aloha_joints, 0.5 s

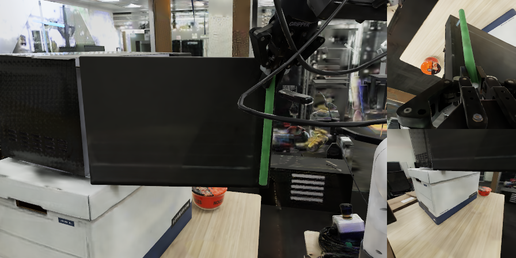R joints -15 -61 30 -127 5 87 58, 277 125 531, 30 -35 -89, 78 62 2, 15. Camera 276 673 589, 23 -94 -26, -97 -24 0
[-0.263, -1.067, 0.529, -2.209, 0.081, 1.516, 1.006, 0.17]

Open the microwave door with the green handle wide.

[-0.318, -1.012, 0.608, -2.120, 0.111, 1.447, 1.108, 0.00]
